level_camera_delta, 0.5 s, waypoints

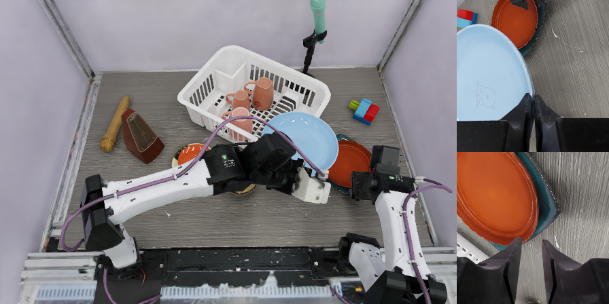R 349 859 374, 25 89 39, -6 41 -91, 24. L 148 695 330, 77 62 16, -23 51 -83, 5. Camera 944, -2 87 50, 100 2 0

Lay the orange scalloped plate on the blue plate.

R503504497500502498499 L502501500500500500495
